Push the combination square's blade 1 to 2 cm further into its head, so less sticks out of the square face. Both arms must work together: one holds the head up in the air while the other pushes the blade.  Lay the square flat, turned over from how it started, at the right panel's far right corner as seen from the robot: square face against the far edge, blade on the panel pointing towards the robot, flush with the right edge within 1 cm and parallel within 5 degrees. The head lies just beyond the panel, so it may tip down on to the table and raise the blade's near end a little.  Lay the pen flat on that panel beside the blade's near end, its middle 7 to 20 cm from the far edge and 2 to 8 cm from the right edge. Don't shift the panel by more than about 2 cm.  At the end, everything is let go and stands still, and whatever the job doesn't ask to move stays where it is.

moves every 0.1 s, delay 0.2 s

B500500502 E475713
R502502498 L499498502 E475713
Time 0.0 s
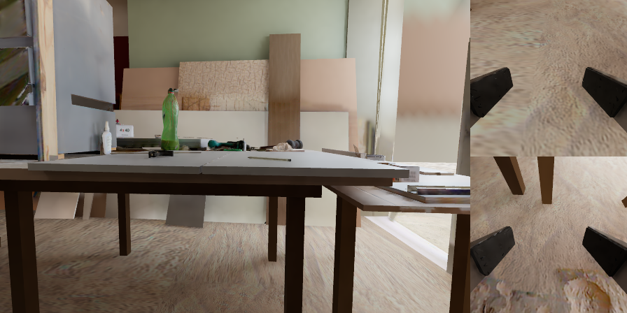C509 R593682382500567574600499501087e601641258 L392695367497568574600501504086e391644242 E498516

R502502498 L499498502 E491668
R501501499 L500498502 E499597
R501501499 L500498502 E499528
R501502498
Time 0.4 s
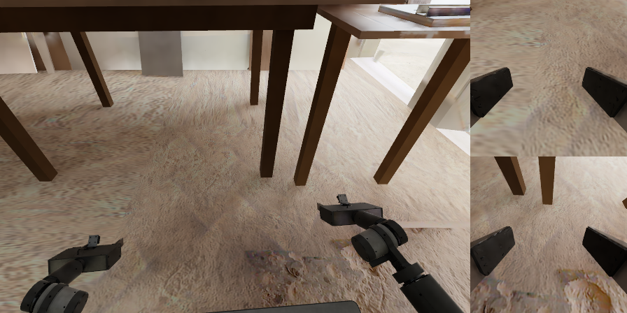C546 R584674380495567574600499507087e599633257 L384687351492568573599501510086e391636226 E495541

R501501499
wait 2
R500493500e500493500 L500493500e500493500
R500486500e500486500 L500486500e500486500
R500482500e500484500 L500481500e500484500
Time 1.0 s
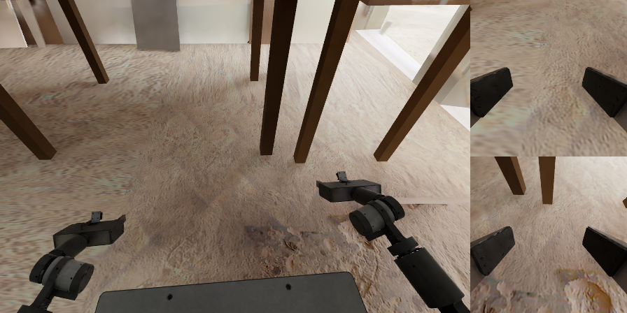C547 R583674380495567574600499508087e599632257 L383687351491568573599501510086e391635226 E495545

R500483500e500482499 L500483500e500481500
R500482500e500480499 L500482500e500480500
R500482500e500482500 L500483500e500482500
R501482500e500482500 L500482500e500482500
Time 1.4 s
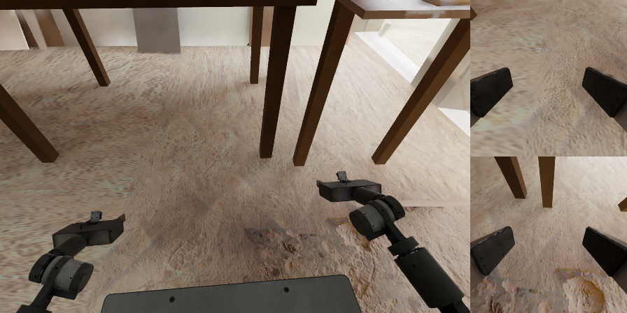C547 R583674380495567574600499508087e599633257 L383686351491567573599501511086e391636226 E495545

R501483500e500482500 L500482500e500482500
R500482500e500482500 L500482500e500482500
R500482500e500482500 L500482500e500482500
R500483500e500482500 L500482500e500482500
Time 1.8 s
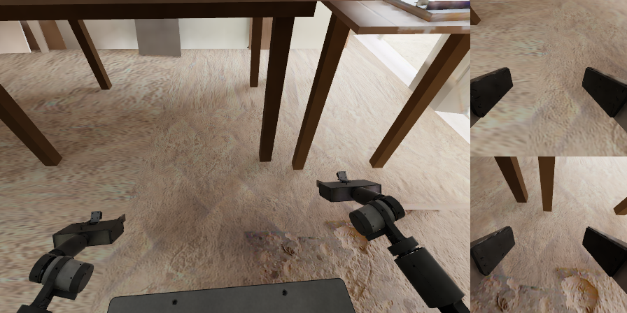C547 R583674380495567574600499507087e599633257 L383686351491568573599501511086e391636226 E495545

R500482500e500483500 L500482500e500483500
R500482500e500482500 L500482500e500482500
R500482500e500482499 L500482500e500482500
R500482500e500482500 L500482500e500482500
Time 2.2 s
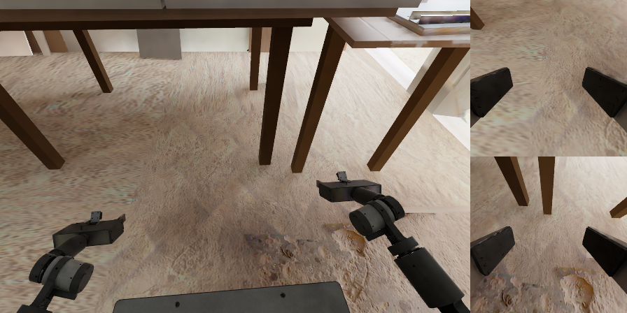C547 R583674380495567574600499507087e599633257 L383686351491568573599501511086e391636226 E495545

R500483499e501482500 L500483500e500482500
R500482499e501482500 L500482500e500482500
R500482500e500482500 L500482500e500482500
R500483500e500483500 L500482500e500483500
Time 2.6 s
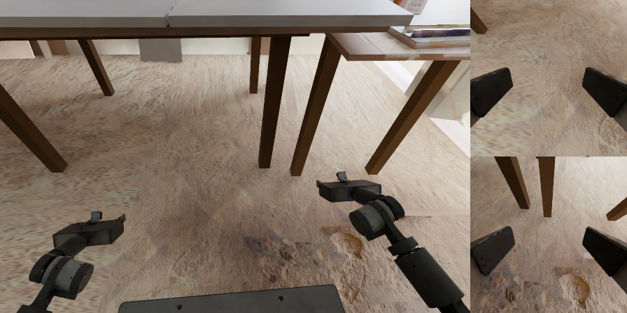C547 R583674380495567574600499508087e599633257 L383686351491567573599501511086e391636226 E495545

R500482500e500483500 L500482500e500483500
R500482500e500482500 L500483500e500482500
R500482500e500482500 L500482500e500482500
R500482500e500482500 L500482500e500482500
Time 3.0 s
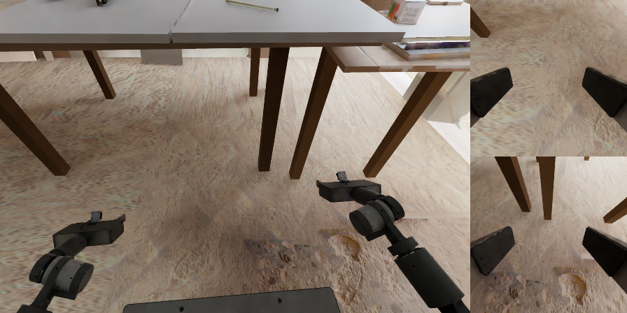C547 R583674380495567574600499508087e599633257 L383686351491567573599501511086e391636226 E495545

R500482500e500482500 L500483500e500482500
R500482500e500482500 L500482500e500482500
R501483500e500482500 L500482500e500482500
R501483500e500482500 L500482500e500482500
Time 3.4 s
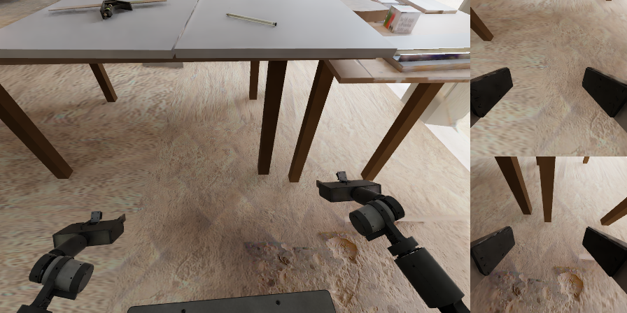C547 R583674380495567574600499508087e599633257 L383686351491567573599501511086e391636226 E495545

R500482500e500482500 L500482500e500482500
R500482500e500483500 L500482500e500483500
R500482500e500483500 L500482500e500483500
R500482500e500482500 L500482500e500482500
